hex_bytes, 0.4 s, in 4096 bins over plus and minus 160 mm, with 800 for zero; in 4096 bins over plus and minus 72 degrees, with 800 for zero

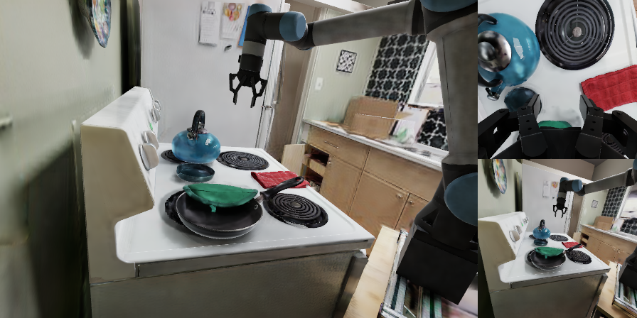R 29 69 871, -3 100 1, 100 3 1, 51. Camera 323, 5 31 95, 99 -14 0

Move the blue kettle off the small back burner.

9A52DF90080680C844666
